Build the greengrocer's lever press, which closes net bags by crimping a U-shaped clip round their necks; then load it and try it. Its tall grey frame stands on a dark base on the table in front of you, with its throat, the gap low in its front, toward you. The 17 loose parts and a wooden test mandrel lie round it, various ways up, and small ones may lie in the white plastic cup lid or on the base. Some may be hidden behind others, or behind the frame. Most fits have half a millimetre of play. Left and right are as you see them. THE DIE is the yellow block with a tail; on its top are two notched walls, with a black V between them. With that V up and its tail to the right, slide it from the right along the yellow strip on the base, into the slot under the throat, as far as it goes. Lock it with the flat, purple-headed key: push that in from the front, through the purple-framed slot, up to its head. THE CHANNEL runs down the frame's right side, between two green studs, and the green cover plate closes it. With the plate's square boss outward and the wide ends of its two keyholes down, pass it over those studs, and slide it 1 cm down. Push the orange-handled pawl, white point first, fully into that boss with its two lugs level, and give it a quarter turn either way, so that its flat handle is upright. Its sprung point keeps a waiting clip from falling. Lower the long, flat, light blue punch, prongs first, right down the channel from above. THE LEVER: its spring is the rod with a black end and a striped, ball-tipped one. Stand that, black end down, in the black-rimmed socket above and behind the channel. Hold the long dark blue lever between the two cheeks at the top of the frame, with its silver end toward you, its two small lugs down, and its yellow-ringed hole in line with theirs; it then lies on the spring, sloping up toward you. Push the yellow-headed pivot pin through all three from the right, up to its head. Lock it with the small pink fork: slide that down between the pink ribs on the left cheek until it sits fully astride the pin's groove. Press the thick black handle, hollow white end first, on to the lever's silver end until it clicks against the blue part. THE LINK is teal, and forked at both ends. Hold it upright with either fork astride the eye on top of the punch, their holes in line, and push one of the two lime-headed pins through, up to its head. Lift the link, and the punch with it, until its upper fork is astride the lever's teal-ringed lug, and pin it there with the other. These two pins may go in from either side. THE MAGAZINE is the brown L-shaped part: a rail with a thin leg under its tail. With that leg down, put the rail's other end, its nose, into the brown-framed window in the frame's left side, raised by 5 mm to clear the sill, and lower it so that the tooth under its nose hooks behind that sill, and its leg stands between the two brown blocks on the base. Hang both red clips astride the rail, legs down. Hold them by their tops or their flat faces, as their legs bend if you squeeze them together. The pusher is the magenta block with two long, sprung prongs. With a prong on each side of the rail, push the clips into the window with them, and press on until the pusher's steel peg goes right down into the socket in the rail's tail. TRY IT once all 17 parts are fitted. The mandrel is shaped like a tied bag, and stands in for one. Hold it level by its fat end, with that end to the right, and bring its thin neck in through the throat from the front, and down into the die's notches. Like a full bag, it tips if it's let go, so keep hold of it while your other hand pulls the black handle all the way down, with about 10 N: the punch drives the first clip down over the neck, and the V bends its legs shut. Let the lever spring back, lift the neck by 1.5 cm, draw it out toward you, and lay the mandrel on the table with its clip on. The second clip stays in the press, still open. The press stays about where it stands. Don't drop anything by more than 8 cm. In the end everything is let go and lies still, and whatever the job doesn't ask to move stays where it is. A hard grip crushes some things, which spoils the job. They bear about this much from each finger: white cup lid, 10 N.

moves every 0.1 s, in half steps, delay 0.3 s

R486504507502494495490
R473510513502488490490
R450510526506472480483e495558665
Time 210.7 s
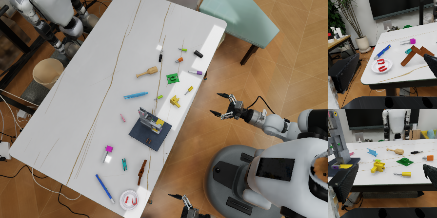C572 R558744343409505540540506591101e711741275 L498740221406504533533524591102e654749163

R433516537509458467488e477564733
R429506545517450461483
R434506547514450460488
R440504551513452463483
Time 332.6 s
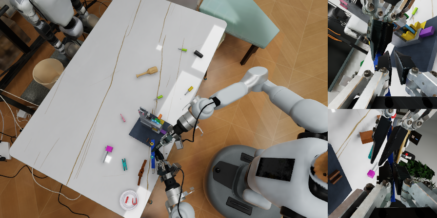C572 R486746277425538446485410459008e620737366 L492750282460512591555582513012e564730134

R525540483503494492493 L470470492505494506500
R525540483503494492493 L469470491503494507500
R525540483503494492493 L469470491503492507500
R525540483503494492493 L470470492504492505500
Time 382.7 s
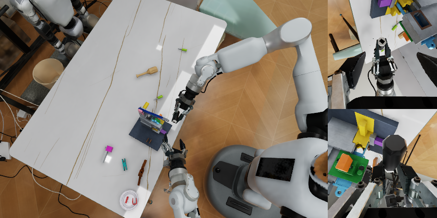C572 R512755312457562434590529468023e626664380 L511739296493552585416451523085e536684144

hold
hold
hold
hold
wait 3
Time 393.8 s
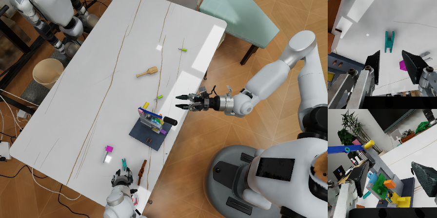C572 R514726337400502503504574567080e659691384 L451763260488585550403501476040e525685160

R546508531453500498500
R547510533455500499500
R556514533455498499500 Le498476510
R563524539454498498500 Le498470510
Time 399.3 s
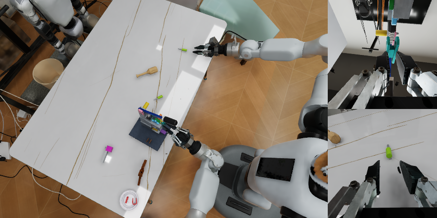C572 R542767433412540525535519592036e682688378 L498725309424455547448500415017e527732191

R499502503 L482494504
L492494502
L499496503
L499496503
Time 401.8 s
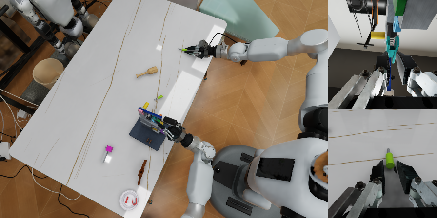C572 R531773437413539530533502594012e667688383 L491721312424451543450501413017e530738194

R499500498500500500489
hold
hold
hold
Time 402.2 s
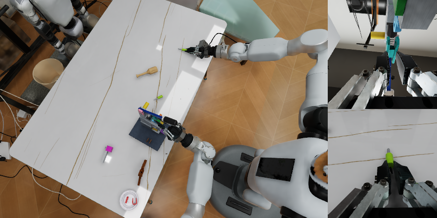C572 R531773437413539530533502594012e667688383 L491721312424451543450501413017e530738194

hold
R499490498
R499478498
R496444491506488504490
R490414483512478507490
R469418444520462515490
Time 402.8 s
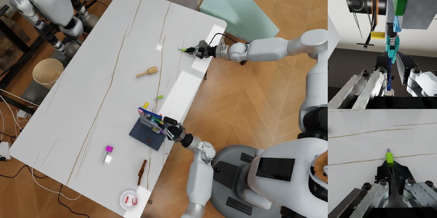C572 R531772436413540529533502595012e668688383 L491721312424451543450501413017e530738194

R450436400527448520490
R446460379528448517490
R448470378527452516490
R449472376525454515490
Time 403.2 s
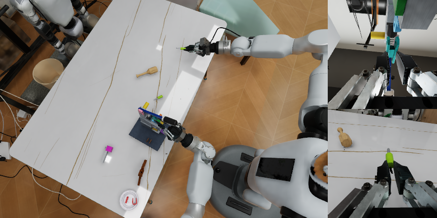C572 R524756422404528508506489599012e670687383 L491721312424451543450501413017e530738194

R451472375524454513490
R457468374524456513490
R460464375525458515490
R461458372523458516490
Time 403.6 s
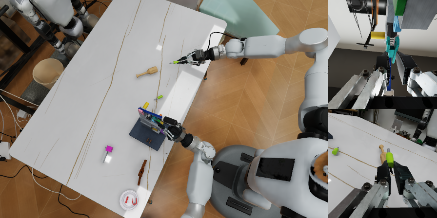C572 R513749391405518475470467590012e659687385 L491721312424451543450501413017e530738194

R463458367522456514490
R468458369522458514490
R471456370523460516490e452506501
R475460370520460515490e453510498
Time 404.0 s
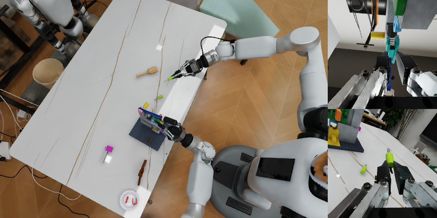C572 R506743366414516452451451572012e650686386 L491721312424451543450501413017e530738194

R478466371518462514490
R476478394516468510490
R474484415513474509490
R475490448507488505490e469516495
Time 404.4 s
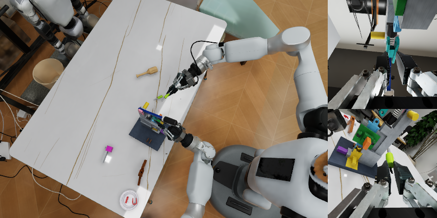C572 R501736338429517431439436547012e640686385 L491721312424451543450501413017e530738194

R481496469e490522498
R492500488
R498496496
R498496501
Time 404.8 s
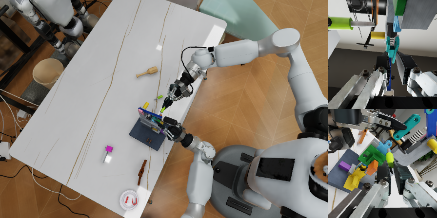C572 R497734325437519425436432536012e631687384 L491721312424451543450501413017e530738194

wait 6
L497502499498498501490
L497506499
L497506499499498503490e515522495
L497506499e519526493
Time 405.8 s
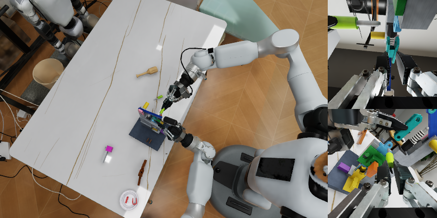C572 R497734324437519425437432536012e631688384 L490721312424451543451500413017e531739194

L496512497
L499508498
L500508500
L500510500e513518496
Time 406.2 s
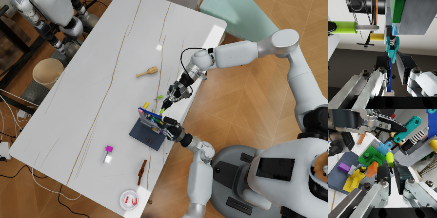C572 R497734324437519425437432536012e631688384 L490722312424450542452499412017e532742194

L502510499e515520495
L501512497
L500508500
L500508500
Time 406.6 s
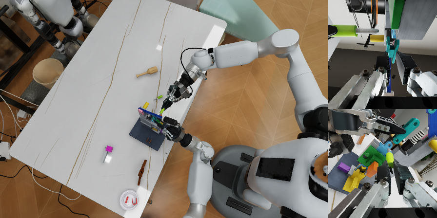C572 R497734324437519425437432536012e631688384 L490723312424450542452500413017e533743193

L502512499
L502516499
L502514499
L502514499e513516498
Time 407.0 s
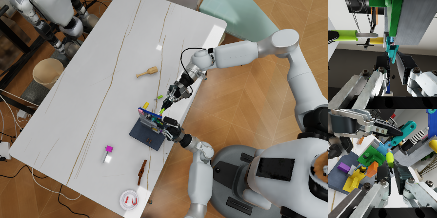C572 R497734324437519425437432536012e631688384 L490724312424450542452500412017e535744193

L502516499e514516498
L500516500
L500508500
L502506499
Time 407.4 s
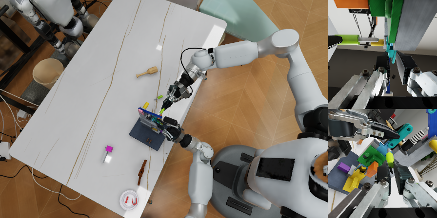C572 R497734324437519425437432536012e631688384 L490727312424450542452499412017e536746193

L502506499
L502508499
L502506499
L502506499
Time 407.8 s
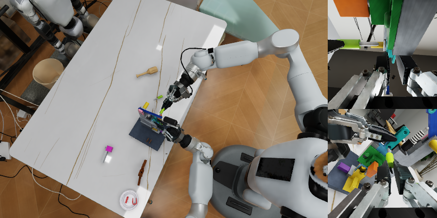C572 R497734324437519425437432536012e631688384 L490728312424450542452499412017e537747193

L502504499
L502504499
L502504499
L502504499
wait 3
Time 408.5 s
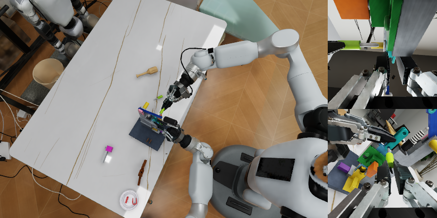C572 R497734324437519425437432536012e631688384 L490729312424450542452499412017e537747193

L500498500499502503490
L498496501
hold
L498496501
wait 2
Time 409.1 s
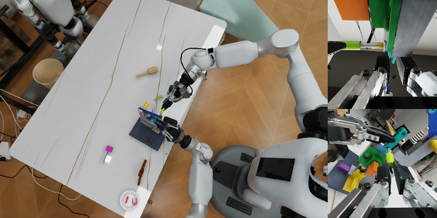C572 R497734324437519425437432536012e631688384 L490728312425450543451499413017e537747193

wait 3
R498500501
R494502496
R491502491498498501490
R489502486
R491500491e497518499
R495496494e502518499
R497500493
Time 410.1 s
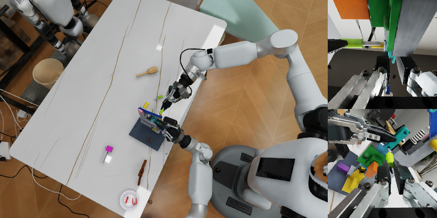C572 R495734323437518424436432536012e630689384 L490728312425450543451499413017e537746193

R498502492
R499500489
R500500487
R498496487
